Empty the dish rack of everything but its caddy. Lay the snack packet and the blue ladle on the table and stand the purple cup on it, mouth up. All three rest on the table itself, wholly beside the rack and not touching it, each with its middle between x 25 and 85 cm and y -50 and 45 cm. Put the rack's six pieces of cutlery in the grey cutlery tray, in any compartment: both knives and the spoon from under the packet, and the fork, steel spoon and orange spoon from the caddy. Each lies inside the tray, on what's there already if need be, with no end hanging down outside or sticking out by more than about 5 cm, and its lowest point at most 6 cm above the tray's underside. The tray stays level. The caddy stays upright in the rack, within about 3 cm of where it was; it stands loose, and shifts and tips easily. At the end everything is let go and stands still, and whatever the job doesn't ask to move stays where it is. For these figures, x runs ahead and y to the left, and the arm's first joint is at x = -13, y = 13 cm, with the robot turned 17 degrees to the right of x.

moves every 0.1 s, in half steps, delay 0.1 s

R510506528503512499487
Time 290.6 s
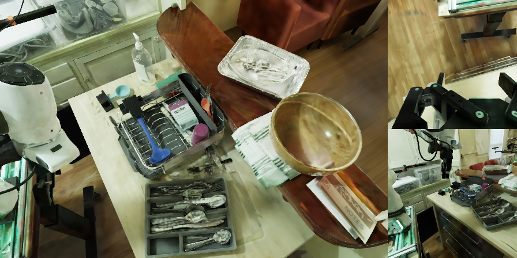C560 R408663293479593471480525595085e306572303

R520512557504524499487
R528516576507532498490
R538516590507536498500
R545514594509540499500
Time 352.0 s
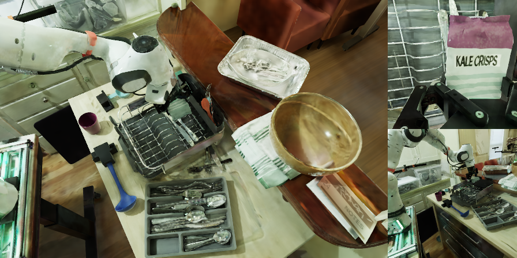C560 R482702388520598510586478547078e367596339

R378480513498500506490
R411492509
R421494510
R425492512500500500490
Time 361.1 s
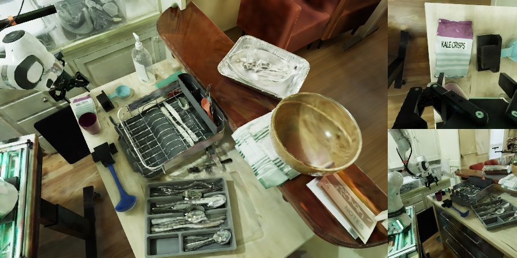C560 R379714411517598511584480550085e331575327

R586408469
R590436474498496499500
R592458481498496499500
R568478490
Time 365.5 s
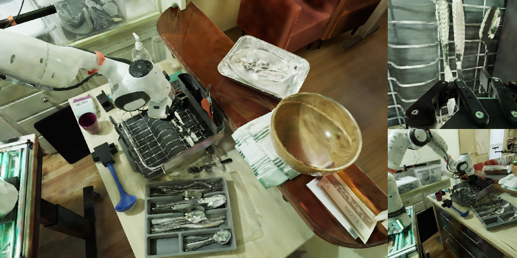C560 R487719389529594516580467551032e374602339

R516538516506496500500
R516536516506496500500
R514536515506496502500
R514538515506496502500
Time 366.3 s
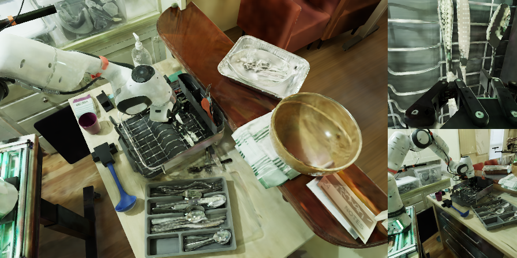C560 R487725389529594516579467551032e376605340

R514522515506498500500
R512522514506498502500
R510522514506498502500
R511520512
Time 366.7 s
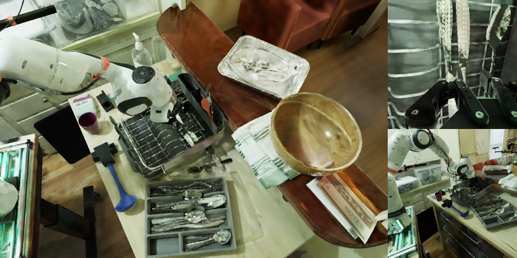C560 R487726390529594517579466551032e376606340

R510516507
R507508504
R501506503
R497506501
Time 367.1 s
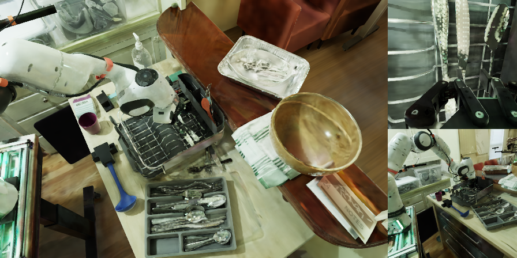C560 R489727391529594519579466551032e378608340

R496506501
R496506501
R496506499
R501506503
R506506506
R510506509
R513506511
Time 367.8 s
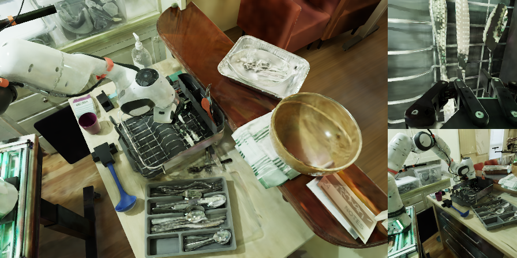C560 R490727391529594519579465551032e378609340

R510506507
R505506504
R492504498491500514500
R482502490483500526500
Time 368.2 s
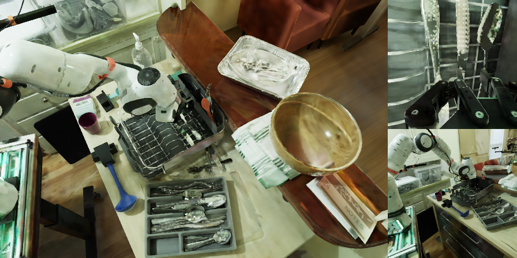C560 R492727393530593520578464551032e379610341

R479502487479500531500
R486498485476500530500
R496496486479502519500
R502500488484504510500
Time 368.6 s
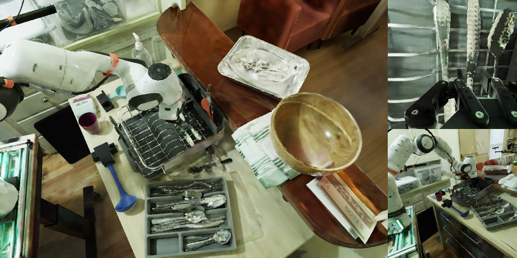C560 R488729392515598515581479555032e380613342

R506500489489506503500
R502504488489506501500
R499508489491506503500
R497506491491506501500
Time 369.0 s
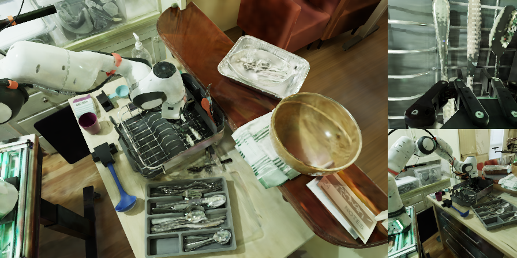C560 R489730392513598513581482556032e381615342

R498500493491506501500
R496492492491506501500
R497488495491506501500
R497486495493506502500
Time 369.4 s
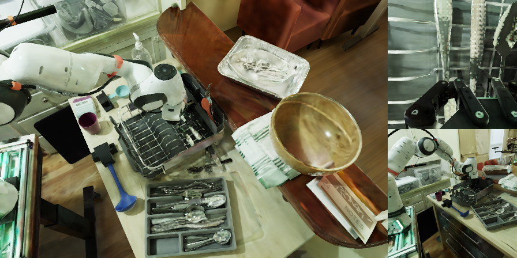C560 R489732392513598512581482556032e382616343

R497484495493506502468
R497486495494504500468
R497488495496504501471
R496492494496502501481
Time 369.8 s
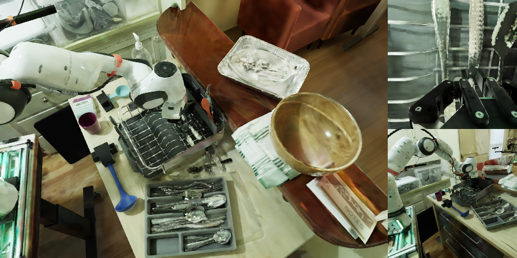C560 R489731392513599510582484555017e382616343

R496494492497502501486
R497494495500500500486
R497494495500500500487
R499494496
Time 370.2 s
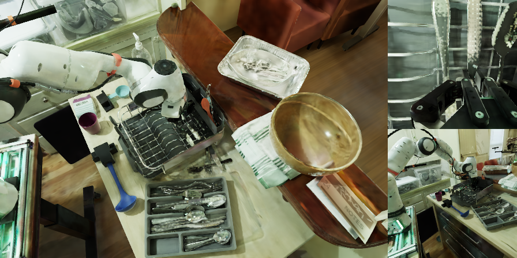C560 R489731391513599508583485554014e381616344

R497496495
R497496497
R497498497
R497500497
R495502496
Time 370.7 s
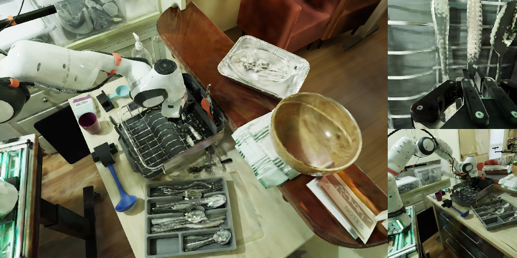C560 R489730391513599508583485554014e381616344

R497502497
hold
hold
hold
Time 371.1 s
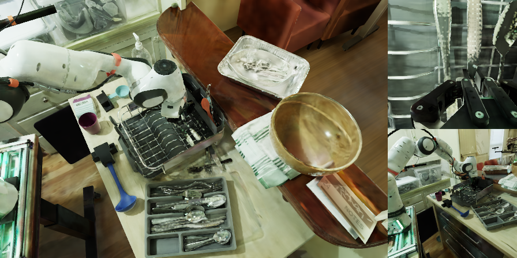C560 R488731391513599508583485554014e381615343

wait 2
R494456498
R489410494
R482370490
R475346486
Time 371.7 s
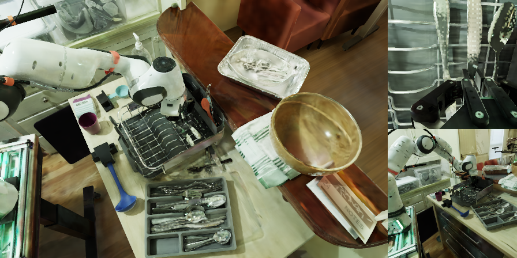C560 R489725391514599508582484554014e379612342

R471346472499496502490
R470354457499494502490
R477400434497486503490
R485440415497478503490
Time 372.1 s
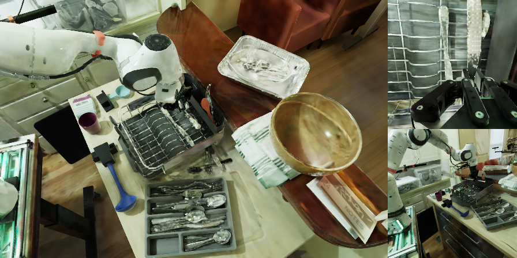C560 R487701387514599509582484555014e373601337

R495472406494472504490
R500494401494470504490
R505502405495468503490
R507504408497468503490
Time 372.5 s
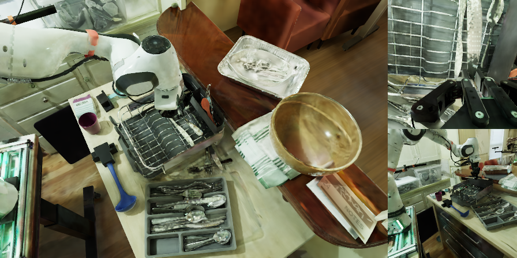C560 R487695372511599508575487565014e371595331

R502504440499476502490
R502502442499476502490
R502500440499472502490
R507500427499468504490
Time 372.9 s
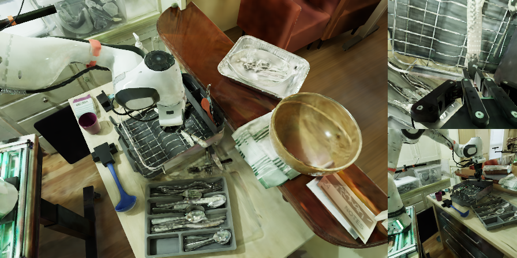C560 R488696360510599507567489573014e371593327

R506498443499476502490
R509498440499476502490
R508498437499474502490
R509500427499470504490
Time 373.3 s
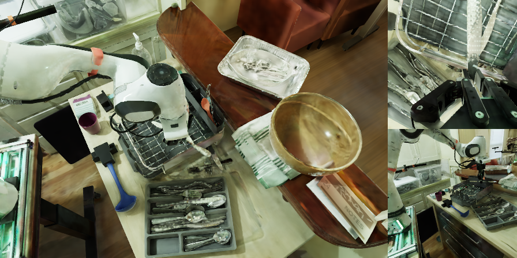C560 R489696348508600506558491581014e372593323

R508500444499476502490
R509502438499476502490
R510506436499472502490
R511508426499470504490
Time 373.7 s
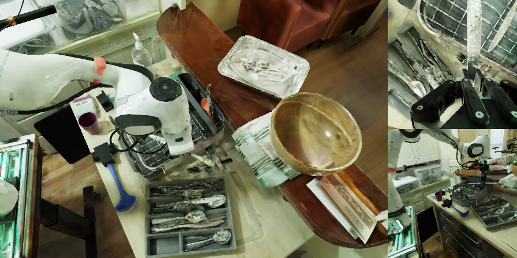C560 R490697337506600505549492587014e373593319

R512508443499476502490
R515514440499476502490
R518520438497472501490
R519526426497468501490
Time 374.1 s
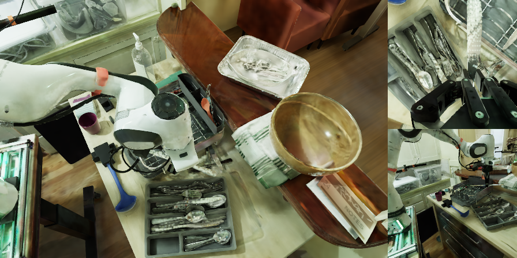C560 R490697326504600505539494592014e374593315

R520524445497476501490
R523532442497476501490
R526536439497474501490
R529542429497468501490
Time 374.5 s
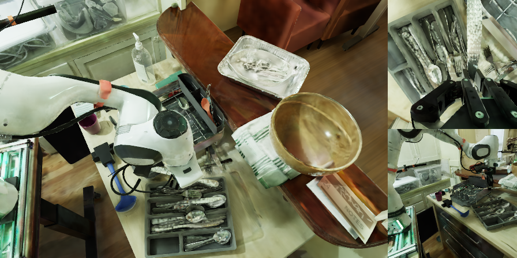C560 R490700315503600504528496596014e375594312

R532534447499476502490
R537538443498476499490
R540542441498474499490
R540548433498470499490
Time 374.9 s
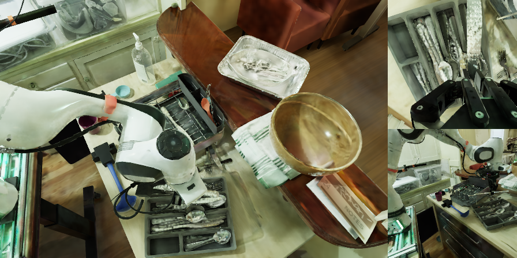C560 R490705305501600502517498599014e378596309

R540540448498476499490
R541548446499476497490
R543556444499476497490
R545564439499472497490
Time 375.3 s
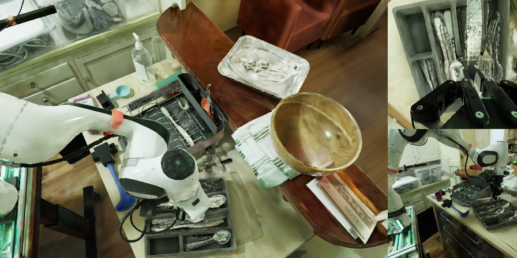C560 R491710296499600501506499600014e381599306

R546582450497478497490
R545590464497484495490
R543592482500488494490
R542582493500490494490
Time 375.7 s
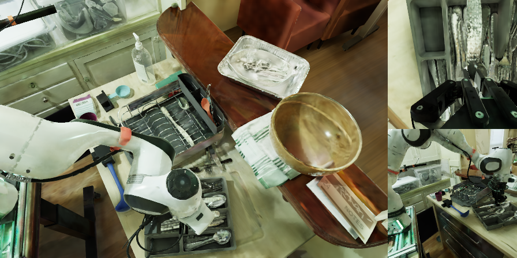C560 R491720288497600500497500600014e385604303

R541556496500492494490
R540544498501494492490
R540538498501496492490
R538536500501496492490
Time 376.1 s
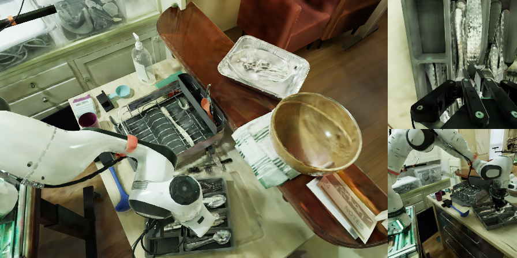C560 R492728288497600500495500600014e388609302

R536536499500496494490
R536534499500496494490
R536534499500496494490
R537532497501496492490
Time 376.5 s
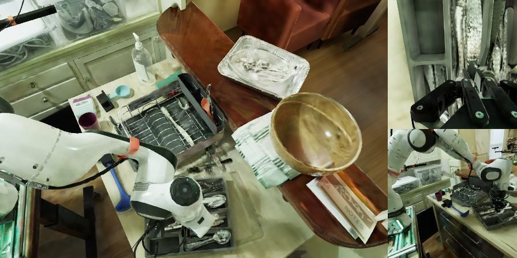C560 R492732288497600500495500600014e389610302

R534534498501496492490
R534530498502496494490
R534524498502496494490
R534518498502498494490
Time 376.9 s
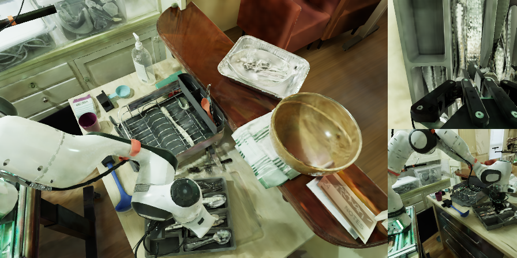C560 R492734288497600500495500600014e390612302

R534516498500498494514
R532514500500498494508
R532514500500498494508
R527514500502498494500
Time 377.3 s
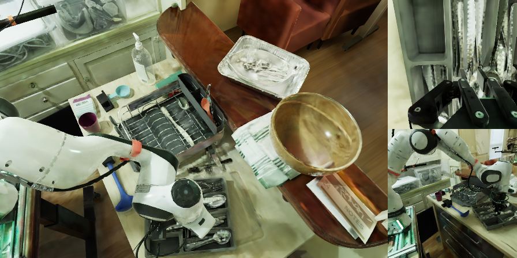C560 R493735288497600500495500600022e390613302

R521512500
R513508500
R506502500
hold
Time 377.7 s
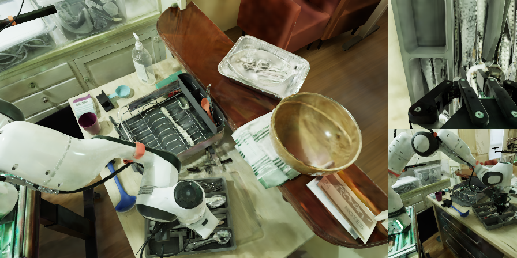C560 R496737287499600500494500600022e392615302

R499496504
R497496503
R495498503
R495498503
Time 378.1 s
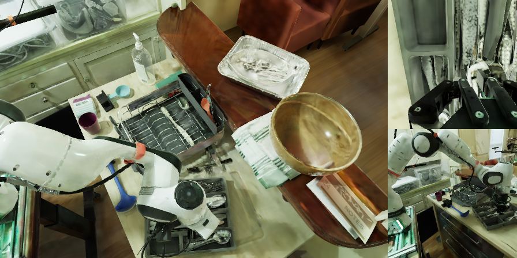C560 R497737287500600500494500600022e392616301

R495498503
R495498503
R496498501
R494498500
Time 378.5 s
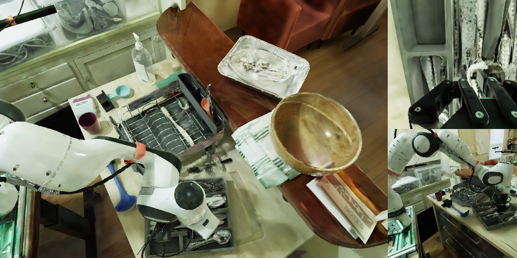C560 R497737288500600500494500600022e392616301

R494498500
R494498500
R494498500
R494498500
R494498500
R496498501
R496496499
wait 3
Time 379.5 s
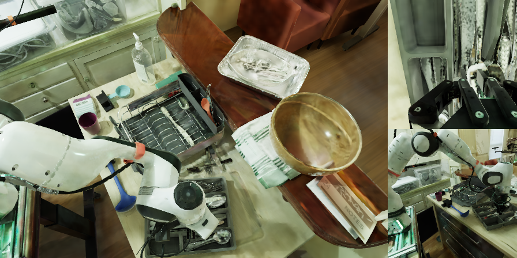C560 R496736288500600501494499600022e391615301

hold
hold
R500456500
R502410501
R497376522500506500500
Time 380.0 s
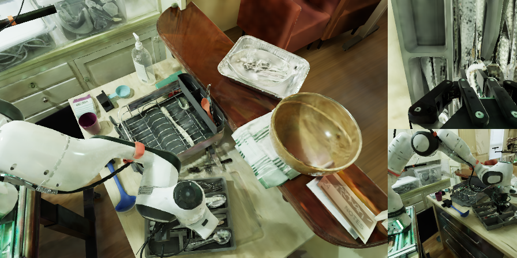C560 R497734288500600501494499600022e391614302

R486360544499514502500
R477374579499528504500
R470394608498538506500
R468422612496540505500
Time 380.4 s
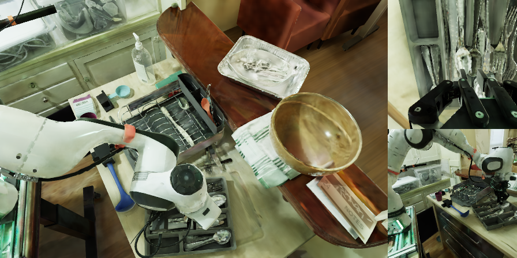C560 R498715294502600502500498600022e385605304

R470442602496540505500
R472452586496538505500
R478470550496530505500
R478472548496530505500
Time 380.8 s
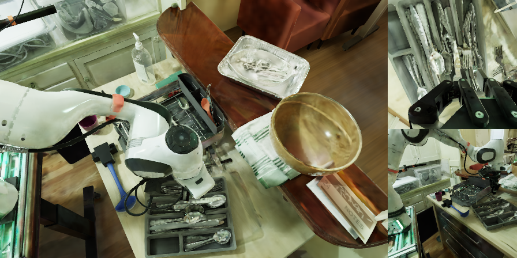C560 R495705311502600502515497599022e380599310

R478474556494532504500
R477470572494534504500
R479476558494526504500
R478478562494528504500
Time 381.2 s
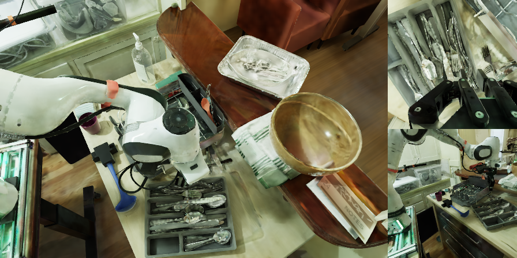C560 R493701321502600502528497596022e378597314

R476482562494530504500
R475482572494534504500
R478486554494526504500
R477490558494528504500
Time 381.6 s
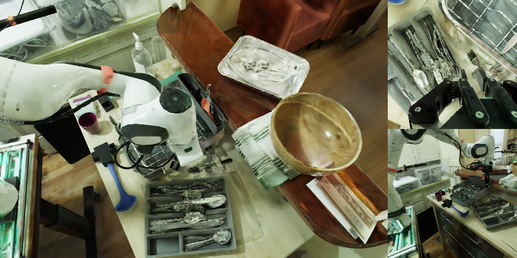C560 R490699332501600503539497592022e376595317

R476494562492530504500
R474498574492534504500
R478498556493526502500
R477500560493526502506
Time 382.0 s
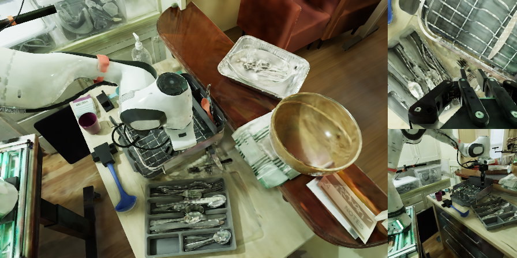C560 R488698343501600503549497587022e374595321

R477500560493530502506
R475500570493534502500
R483500553493526502500
R481502559493526502500
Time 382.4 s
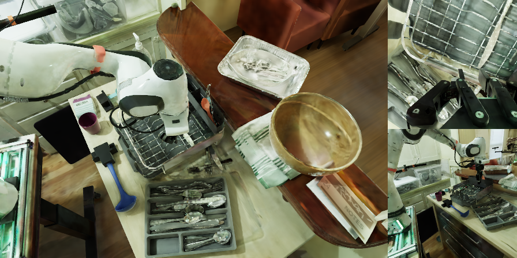C560 R484699354500600503559497581028e373594325

R482504562493530502500
R479504573493534502500
R484504556493526502500
R487510561493526502500
